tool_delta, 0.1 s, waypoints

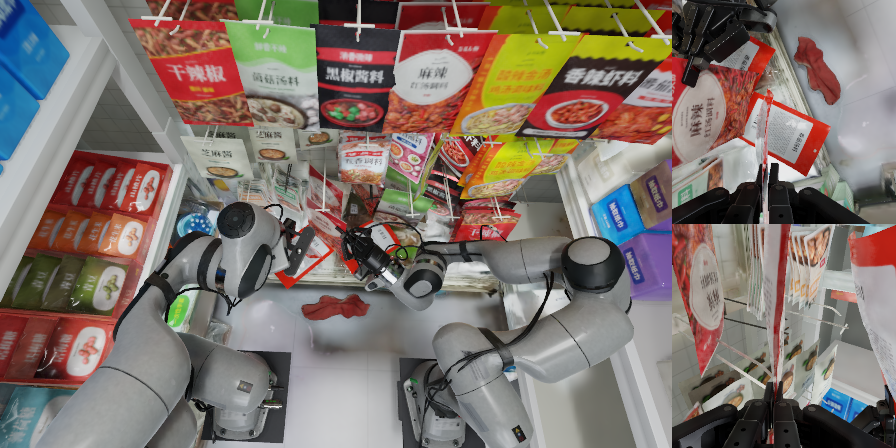R 22 928 454, -75 -34 56, -60 1 -80, 3. L -122 866 370, 14 95 26, -43 30 -85, 6. Camera 1277, 1 89 45, 100 -1 0

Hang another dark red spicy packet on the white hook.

R507499503499499500497 L500500500500500500494
